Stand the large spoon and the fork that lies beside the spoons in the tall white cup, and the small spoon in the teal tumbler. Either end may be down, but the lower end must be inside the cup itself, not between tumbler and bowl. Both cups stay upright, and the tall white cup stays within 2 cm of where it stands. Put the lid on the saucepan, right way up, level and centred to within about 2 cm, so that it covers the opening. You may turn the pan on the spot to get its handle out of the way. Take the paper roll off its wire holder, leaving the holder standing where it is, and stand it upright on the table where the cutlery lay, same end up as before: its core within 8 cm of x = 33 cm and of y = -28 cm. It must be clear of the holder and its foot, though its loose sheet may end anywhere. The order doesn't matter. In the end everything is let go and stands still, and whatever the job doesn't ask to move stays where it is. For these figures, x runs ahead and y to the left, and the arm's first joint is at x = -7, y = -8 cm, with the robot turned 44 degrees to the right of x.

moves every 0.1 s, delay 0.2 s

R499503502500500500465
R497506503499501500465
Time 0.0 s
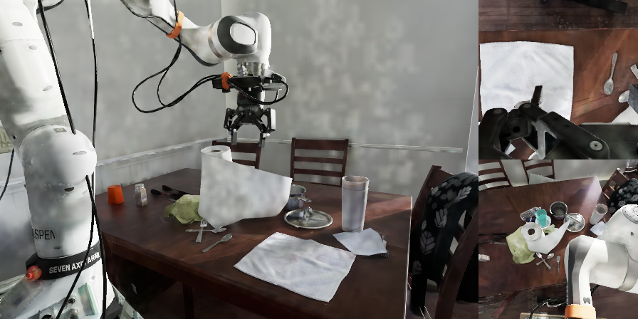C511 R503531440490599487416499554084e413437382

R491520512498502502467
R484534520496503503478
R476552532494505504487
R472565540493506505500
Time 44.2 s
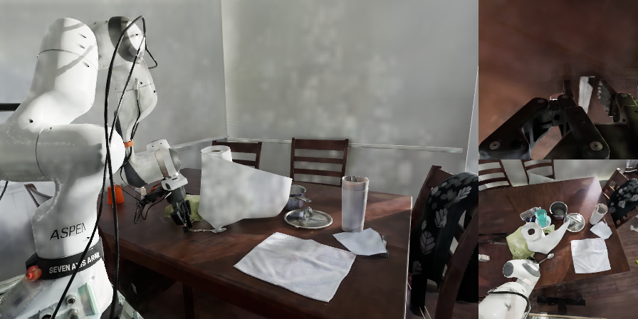C511 R447617498528596496515500599030e412460438

R501503502
R501503501
R500503501
hold
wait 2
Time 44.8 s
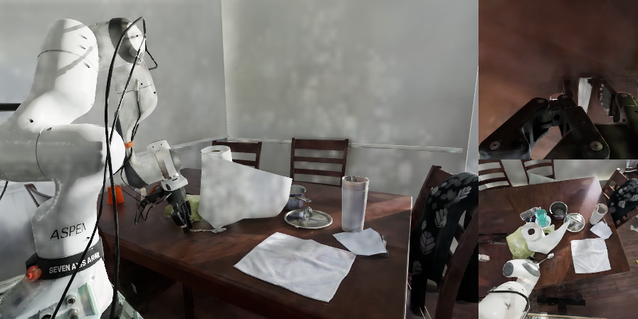C511 R447617498528596495515500599030e412460439

hold
hold
hold
R500501499
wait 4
R500501500500500500470
R500500499500500500470
R500501499500500500472
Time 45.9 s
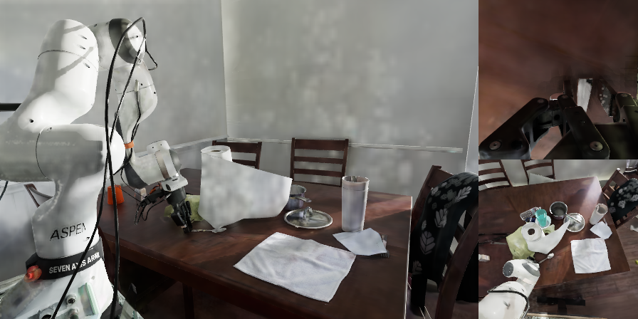C511 R447618499528596496515500599028e412460439

R500501499500500500482
R499499499500500500485
R499497499500500500485
R495485497500501502485
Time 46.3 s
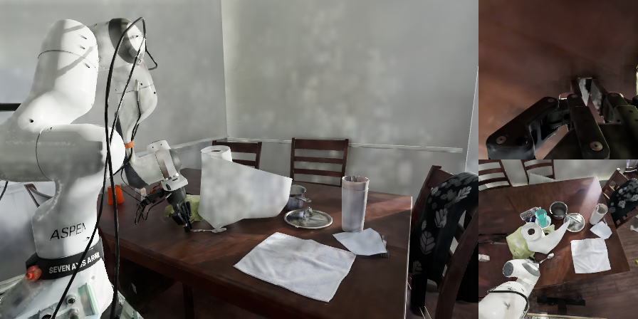C511 R448617499528596496515500599015e412460438

R492473496500501503490
R486451488501503508490
R480432479502505514490
R480416468502507519490
R482407459503508522490
R502410457506510521490
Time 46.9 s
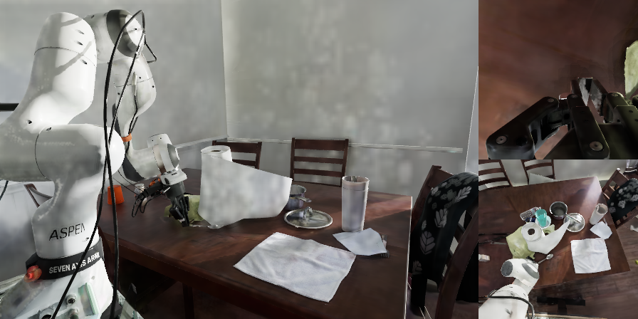C511 R444607498519598497520499598015e414453429

R519418458509512519490
R541432462511515516490
R556444467512517514490
R565452472513518512490
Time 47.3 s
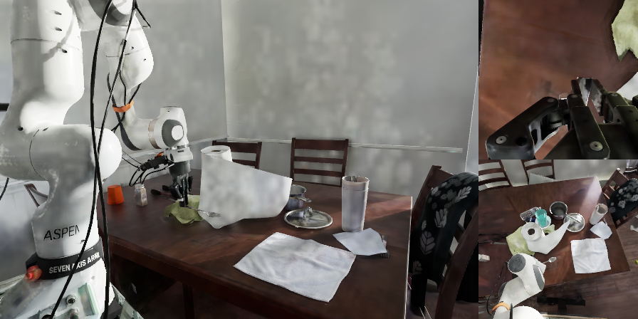C511 R450585490502600505535495593015e418442407

R568456476513519511490
R569457479514520511490
R570456484514520512490
R571454488515520512490
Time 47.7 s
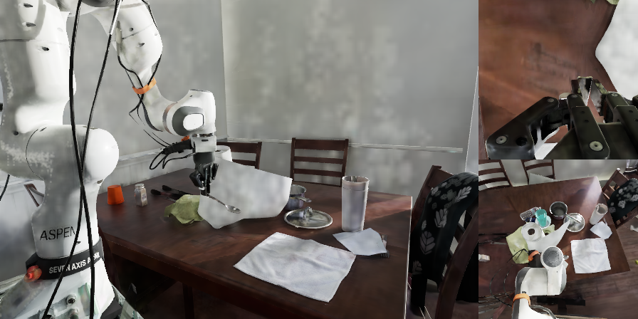C511 R474574482496598518556487582015e420439395

R571453490515519512490
R572453492516519511490
R574454493516519511490
R576456495516519511490
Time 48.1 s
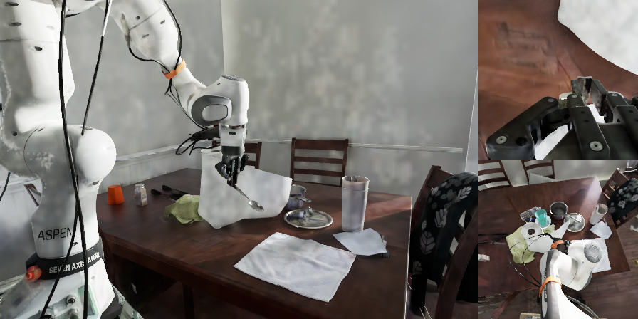C511 R498563476494594533575483563015e423439392

R577459496516519511490
R578460498515518511490
R579461499515518510490
R581461500516518510490
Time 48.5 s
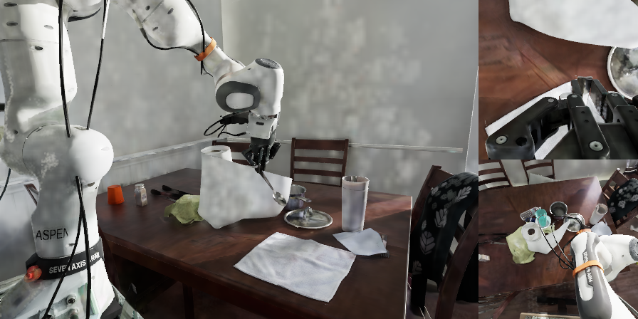C511 R522551471496588548590482540015e428440393

R583460500516519510490
R584459500516519510490
R584459500516520510490
R583460501516520510490
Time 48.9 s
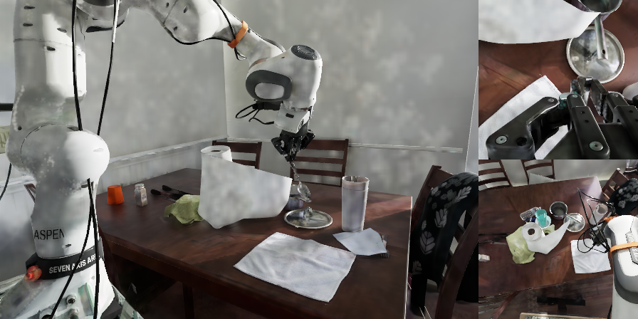C511 R543542467501581559597485520015e435443398

R581462501516520510490
R572469501516517509490
R564475502515515508490
R545482505512510506490
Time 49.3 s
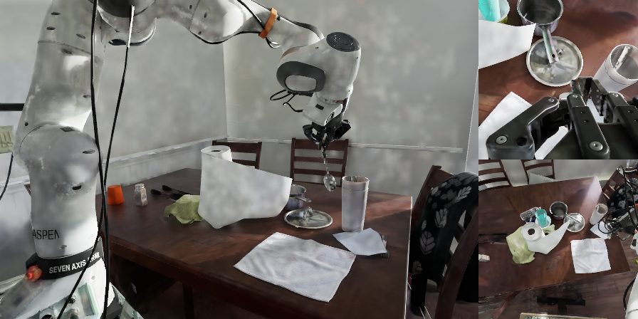C511 R570532462512572568599492491015e446450404

R529486508509505505490
R514487512507501503490
R505485513507499502490
R501484512506498502490
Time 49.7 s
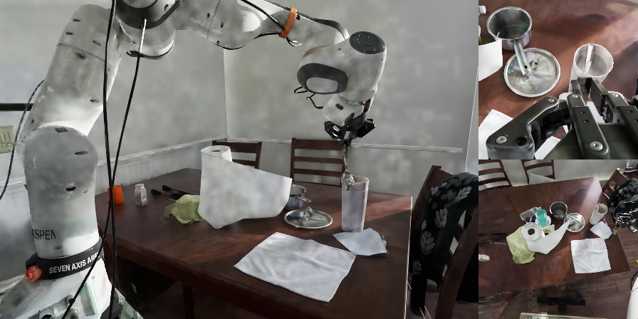C511 R581532459517569571598497480015e453455407

R499483511506498501490
R498484510506498501490
R498485510506498501490
R498487508505498501490
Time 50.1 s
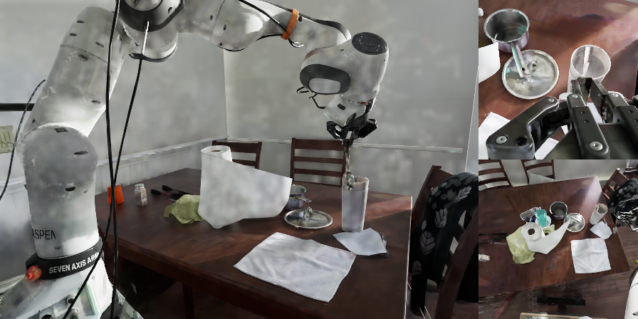C511 R582531460516568571598498480015e454456407

R498491505504498501490
R499495503
R499498501
hold
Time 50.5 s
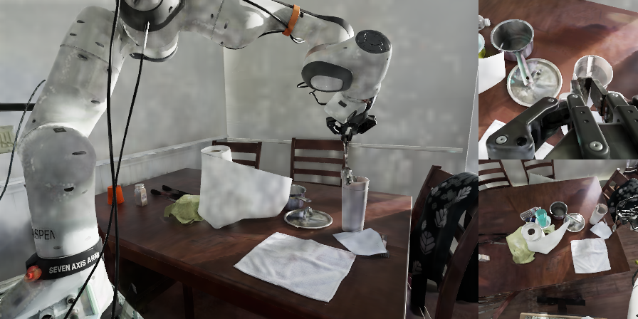C511 R582528462514565575598500481015e455456406

hold
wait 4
R503501504502500499490
R506500509504500499490
R515500523510500497490
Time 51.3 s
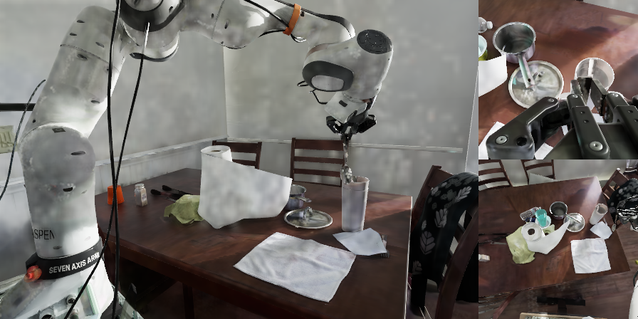C511 R582527463514564575598500482015e455456406

R524501535516500496490
R531502543519500495490
R535505545519499495490
R537505547514499496490
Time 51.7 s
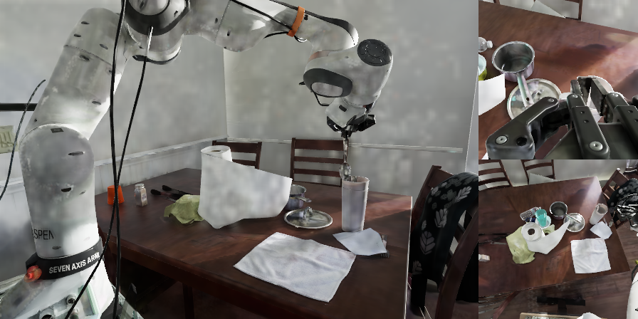C511 R586526471517552584598501480015e459460407

R538504548510499496490
R537502547505499497490
R536501546502499498490
R531506536
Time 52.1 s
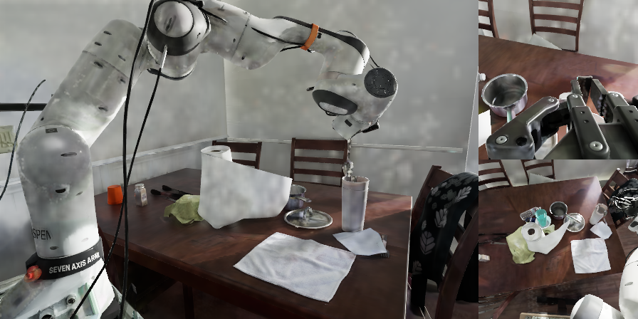C511 R595526485518539590598500481015e467469410

R526511527
R520523515
R515531507
R511543502
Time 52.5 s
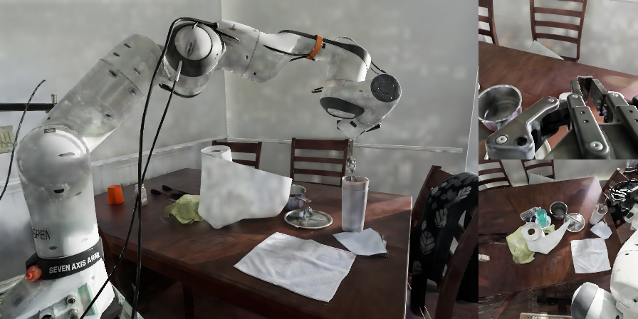C511 R600528493516539591599500483015e472478413

R509551499
R507557499
R506559498499501497490
R505559499499501497490
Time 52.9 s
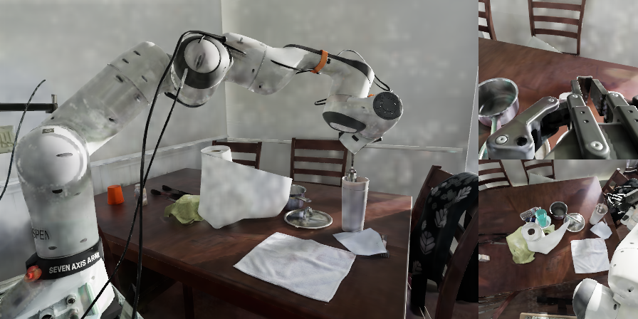C511 R601541493516539591598502482015e476484414

R505557499499501497490
R505547499499502497490
R505538500498502497490
R505530501498501497490
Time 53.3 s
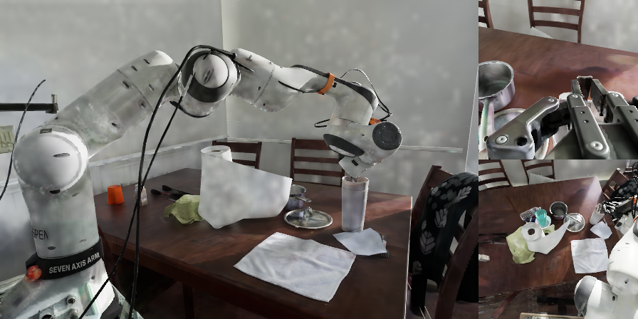C511 R601558492516538591598502482015e479490414

R505526501498501498490
R506520501
R506517501499501498490
R506512502499501497490
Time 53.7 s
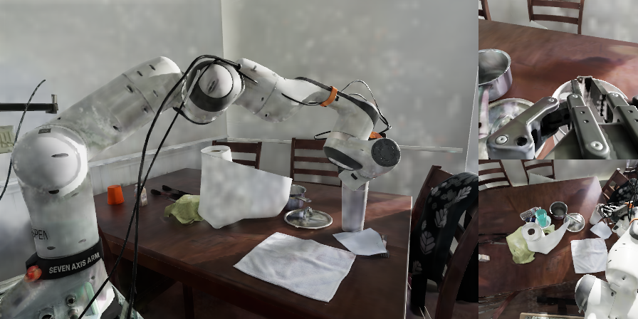C511 R601566491515539591598502482015e480494414

R505508502499501497490
R504505502499501497490
R504504502498502498490
R503504502498502498490
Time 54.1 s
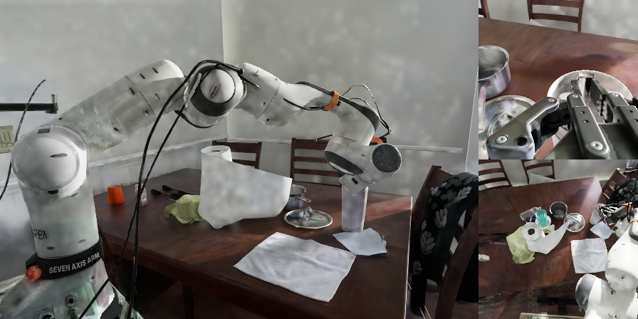C511 R602567491516538591598502482015e481496413

R503505502498501498490
R502505502
R501504502
R501503501499500499514
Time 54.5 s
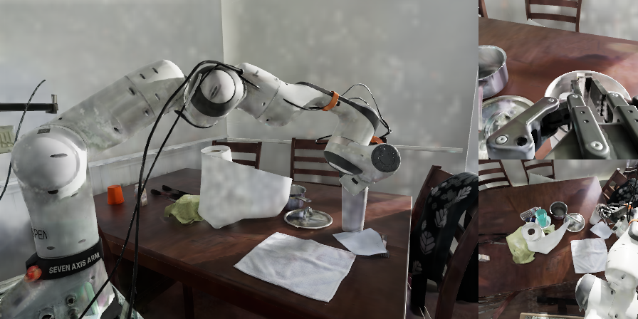C511 R602568491517539591598500482015e481496413

R500502501499500499509
R500501501499500500509
hold
hold
